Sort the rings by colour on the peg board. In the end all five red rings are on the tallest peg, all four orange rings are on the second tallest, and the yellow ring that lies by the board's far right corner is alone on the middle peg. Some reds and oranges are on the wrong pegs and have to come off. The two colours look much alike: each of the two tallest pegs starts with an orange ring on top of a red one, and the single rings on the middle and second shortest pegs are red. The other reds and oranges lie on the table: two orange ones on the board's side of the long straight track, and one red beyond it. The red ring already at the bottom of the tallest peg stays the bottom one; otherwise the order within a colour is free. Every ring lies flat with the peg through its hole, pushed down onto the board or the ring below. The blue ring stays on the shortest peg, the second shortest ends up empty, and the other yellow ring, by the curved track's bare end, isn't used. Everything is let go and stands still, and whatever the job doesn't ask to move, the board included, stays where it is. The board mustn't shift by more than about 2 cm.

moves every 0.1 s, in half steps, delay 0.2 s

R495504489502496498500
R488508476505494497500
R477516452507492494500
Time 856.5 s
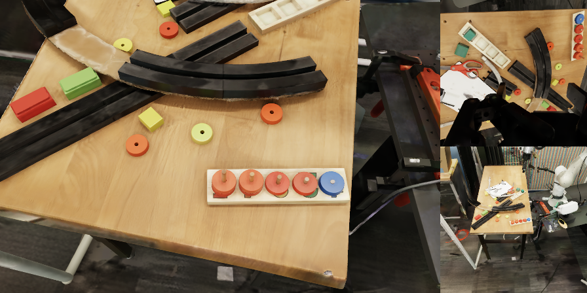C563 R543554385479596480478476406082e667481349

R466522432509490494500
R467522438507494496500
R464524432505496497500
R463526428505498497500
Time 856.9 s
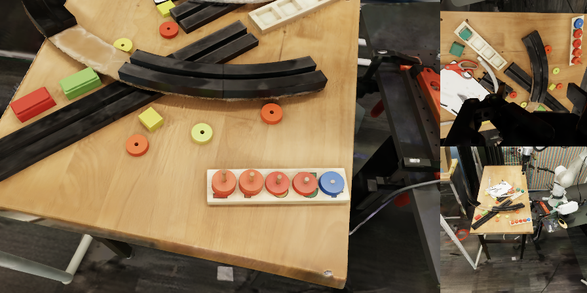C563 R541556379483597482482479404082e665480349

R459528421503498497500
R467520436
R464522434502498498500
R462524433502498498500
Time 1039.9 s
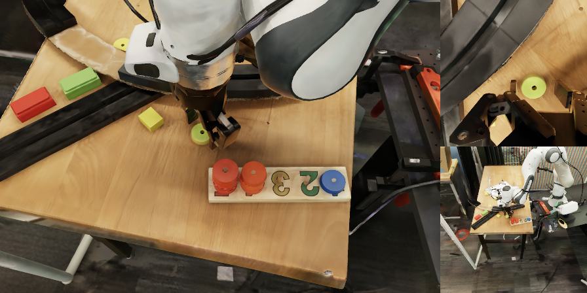C563 R491636326500600501563501423054e575491343

hold
hold
hold
hold
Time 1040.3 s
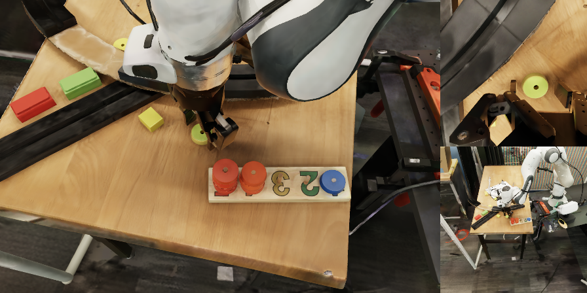C563 R490637325500600500564500423054e574492343

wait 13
R502498502500500500466
R502498502500500500466
R502498502500500500469
R504498501500500500479
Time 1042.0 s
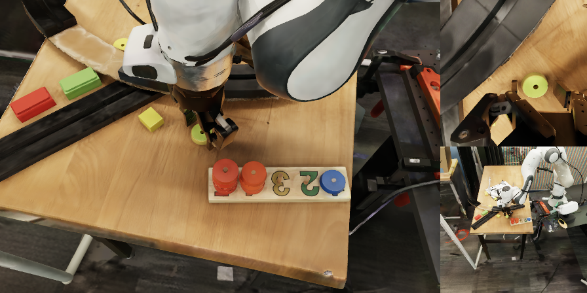C563 R490637325500600500564500423046e574492343

R504500501500500500483
R504500501500500500483
R502500500500500500483
hold
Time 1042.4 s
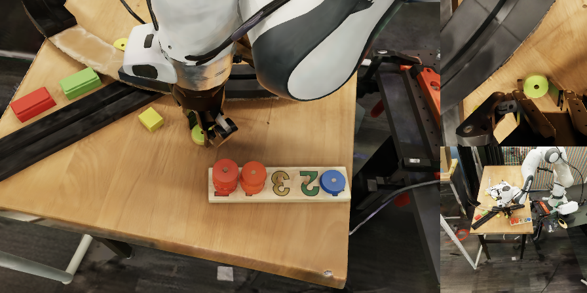C563 R490636326500600500564500423036e574492343

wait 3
R500488500
R500476500
R500448500
R502424500
R515410493499514496490
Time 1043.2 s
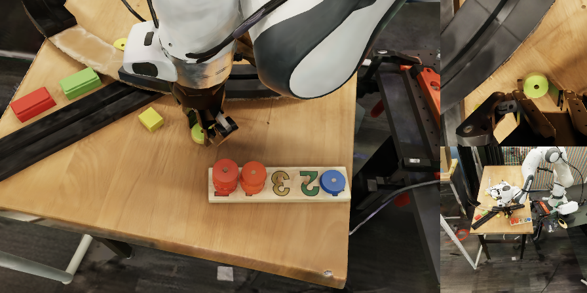C563 R490635326499600500564501423036e576490343

R527406486499526496490
R550422468497536497490
R571440451497538497490
R580460445497536497490
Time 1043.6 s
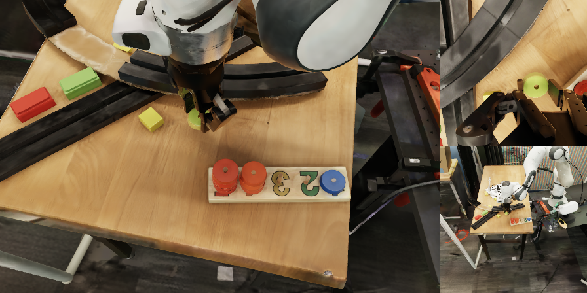C563 R490623326498600501560502420036e582485343

R587474439499534496490
R589484439499536496490
R585488440500534498490
R584496438498538498490
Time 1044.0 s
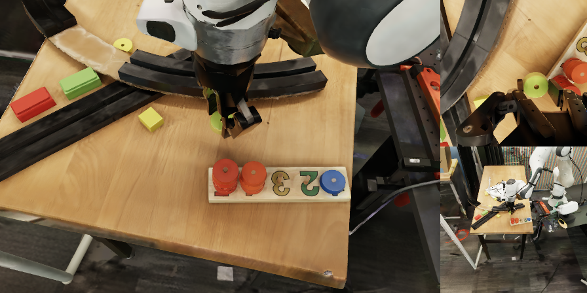C563 R500617319499600501547501412036e592480341

R578500439498538500490
R564504448497536503490
R553510455497534503490
R543514462497534503490
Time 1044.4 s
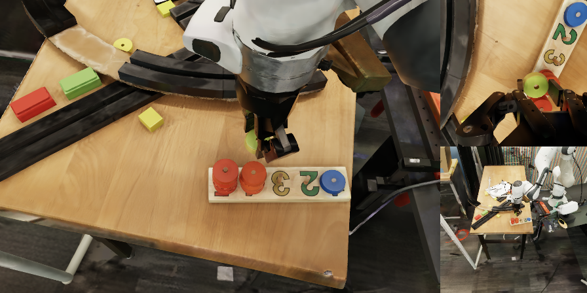C563 R512617311501600501532501405036e598477339

R533516466497532503490
R524514470498526502490
R515516476498526502490
R506516480498526502490
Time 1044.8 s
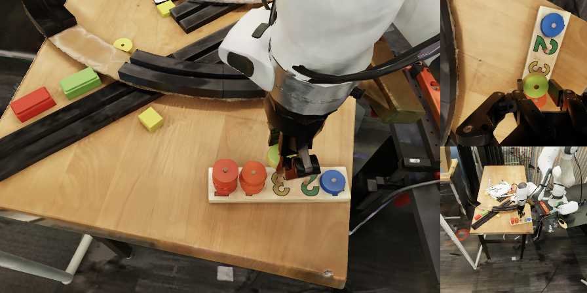C563 R519619306501600501519501402036e601476338

R501518485498524502490
R499520486498524502490
R497520486498520502490
R493524487498514502490
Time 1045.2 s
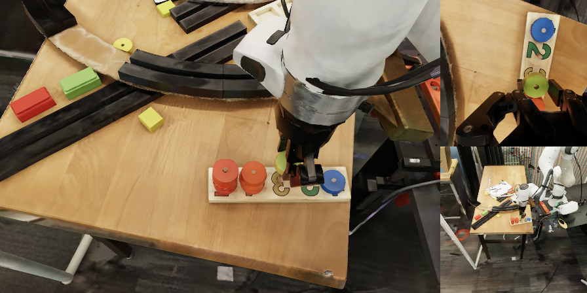C563 R522621305500600500509500400036e601476338

R491526488500510502490
R489524488500506500490
R489520488
R487514489
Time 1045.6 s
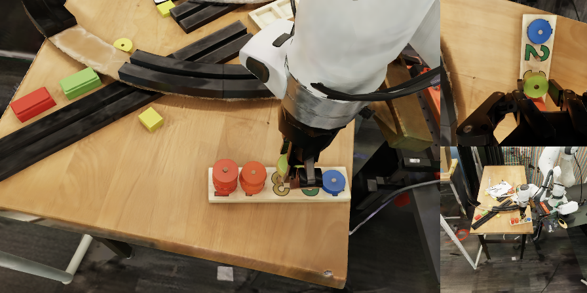C563 R523623305500600500503500400036e600477338

R485512489
R485510489
R486510491
R488508492
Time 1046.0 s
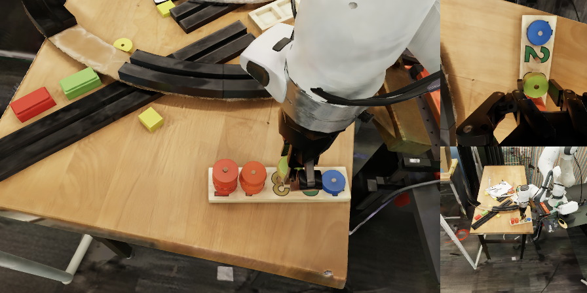C563 R523624304500600500503500400036e599477337

R491504496
R496502499
hold
hold
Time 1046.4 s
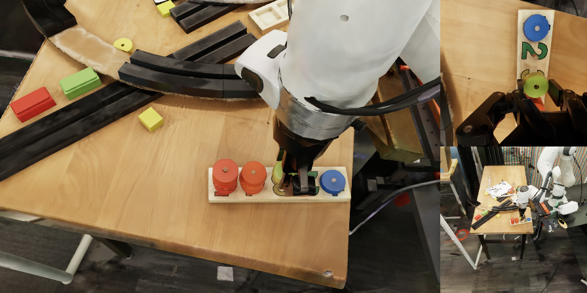C563 R521625303500600500502500400036e597478337

R502496502
R502496502
R502496502
R502496502
R502496502
R502496502
R502496502
R502496502
R502496502
R502498502
R502498502
R504498501
R504500501
R504500501
R500500502
R496500501
R496502501
R496502501
R496504501
R496504501
R496506501
R496506501
R496508501
R496508501
R496508501
R496510501
R494510501
R496510499
R496510499
R493510497
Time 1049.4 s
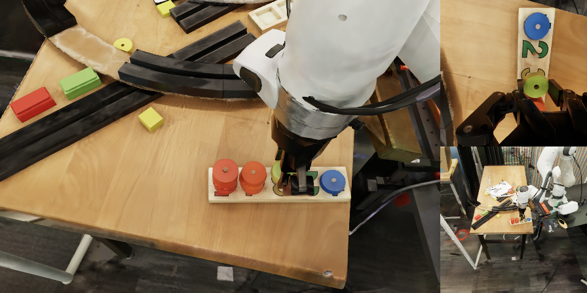C563 R521625303500600500502500400036e597478337

R493508495
R491508496
R493510495
R495512497
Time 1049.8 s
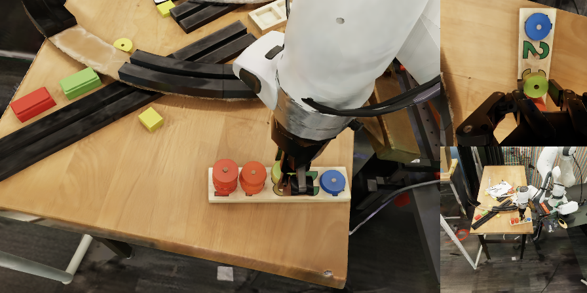C563 R521626304500600500502500400036e596478337

R495516497
R495516497
R493514497
R493514495
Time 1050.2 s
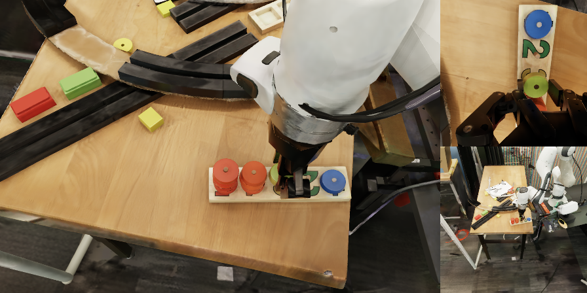C563 R520628303500600500502500400036e594479336

R493514495
R495512495
R497514497
R499514496
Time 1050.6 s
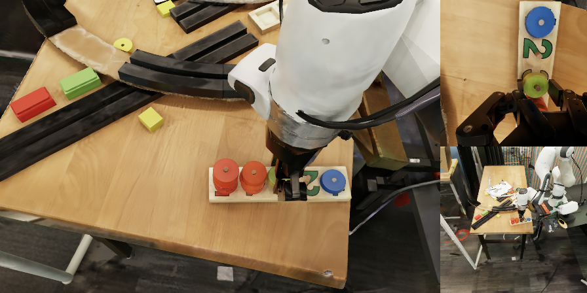C563 R520630303501600500502500400036e592481336

R501512496
R501506496
hold
R499498496
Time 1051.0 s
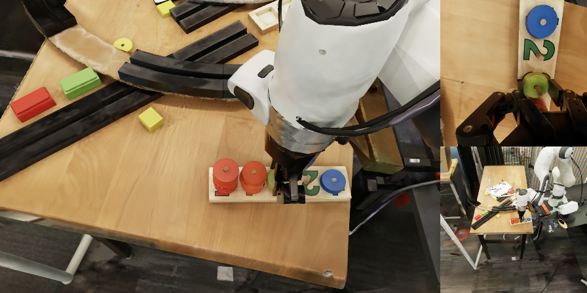C563 R520633303501600500502500400036e590482335

R499496496
R499496496
R500496498
hold
hold
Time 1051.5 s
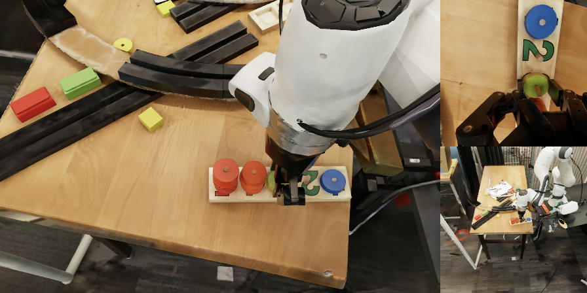C563 R520633303500600500502500400036e590482335

hold
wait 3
R500498500500500502517
R500498500500500502517
R502498500500500500517
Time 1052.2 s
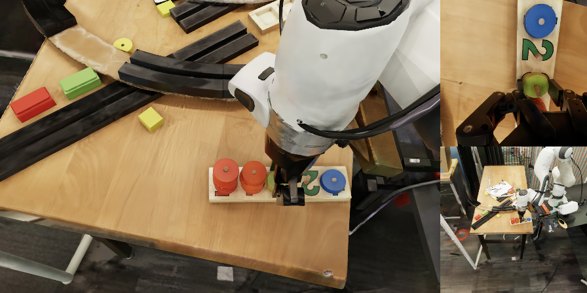C563 R520633303500600500502500400036e590482335

R502498502500500500510
hold
hold
hold
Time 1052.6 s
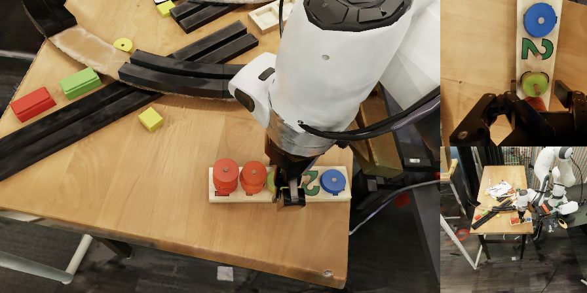C563 R520633303500600500502500400054e590482335

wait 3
R504500501
R504488501
R502474502
R498444500
R496420501
R488398501
R479384499
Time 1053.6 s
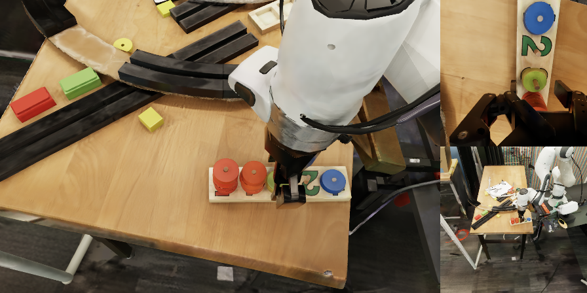C563 R519629303498600500501500400054e593480336

R466392495
R457406493497498495500
R457434493497496495500
R457454493496496493500
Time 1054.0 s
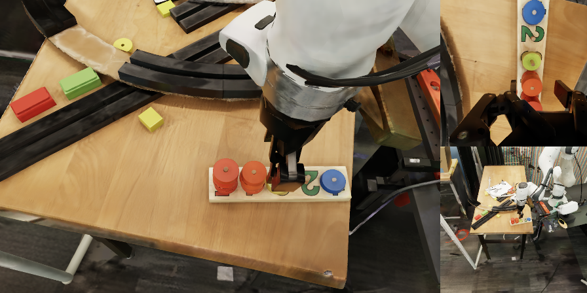C563 R515614304497600501500501400054e602476338

R466474493498496492500
R473486492498496492500
R482496492498496492500
R488504491496496493500
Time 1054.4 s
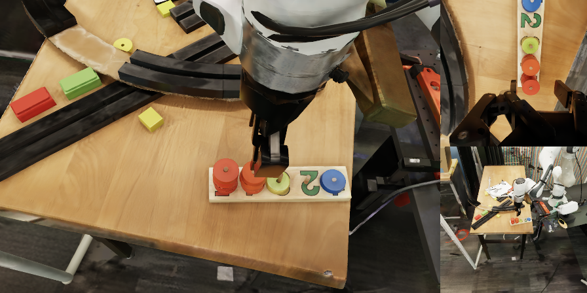C563 R509605304496600501499501400054e605475339

R492508492496494493500
R494510491496494493500
R494510491496496493500
R494510491496496493500
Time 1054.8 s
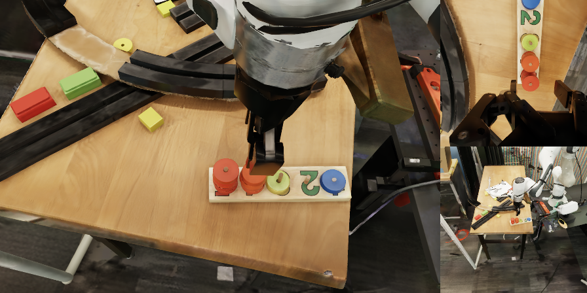C563 R508604304496600501499501400054e604475339

R492508492499496494500
R492506494
R497504495
hold
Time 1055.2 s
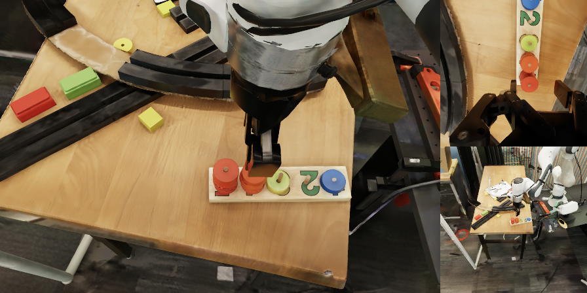C563 R508605303499600500501500400054e603476339

hold
hold
R502496502
R502496502
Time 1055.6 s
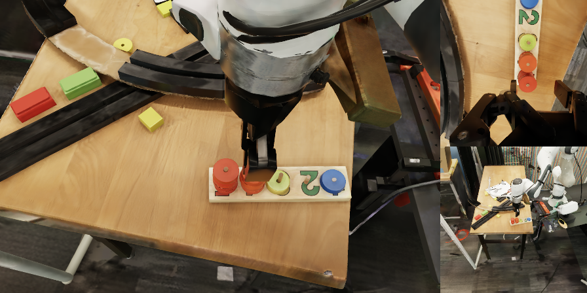C563 R507606303500600500502500400054e601476338

R502496502
R502496502
R502496502
R502496502
R502496502
R502496502
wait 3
R502502502
R502502502
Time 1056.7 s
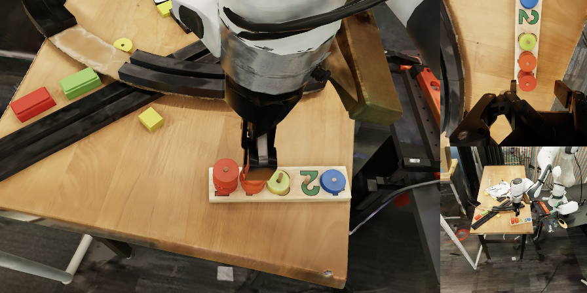C563 R507605303500600500502500400054e602476338

R502502502
hold
hold
hold
